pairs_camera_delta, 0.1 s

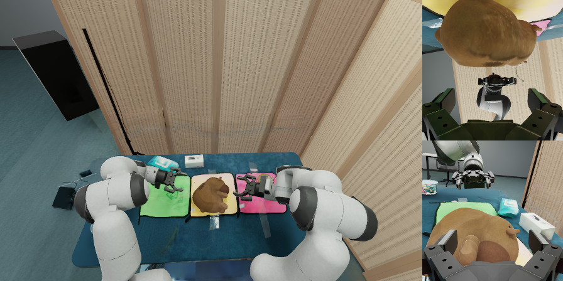R 139 249 1114, -93 -11 34, 29 -78 56, 85. L -153 237 1139, 97 25 6, 17 -80 58, 85. Camera 1159, 2 -69 -72

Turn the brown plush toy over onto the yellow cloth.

done
